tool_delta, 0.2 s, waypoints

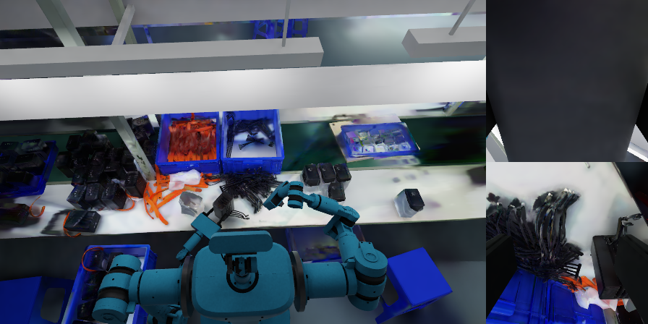R 112 1261 622, -32 92 22, -63 -3 -77, 60. L -154 1399 623, 61 1 79, -79 0 61, 70. Camera 1470, -1 83 56, 100 2 0

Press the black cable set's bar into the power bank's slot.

R501501501500500500499 L504499500500500500470
